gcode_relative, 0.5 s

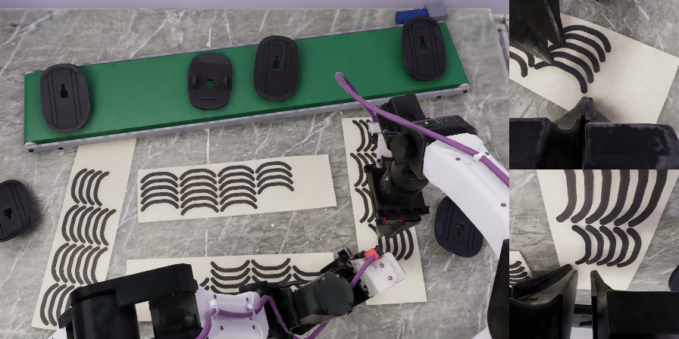R 251 -234 51, -3 3 -100, 11 -99 -4, 15. L 193 -211 20, 53 -78 -33, -84 -54 -7, 0. Camera 2 -5 863, 39 -1 -92, 3 -100 2

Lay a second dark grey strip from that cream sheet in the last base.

T1 G91 G1 X-0.5 Y-0.6 Z-18.8 A-0.1 B-0.4 C0.2 S13.6
T2 G91 G1 X0.0 Y-0.5 Z0.5 A-0.2 B0.0 C0.0 S0.0
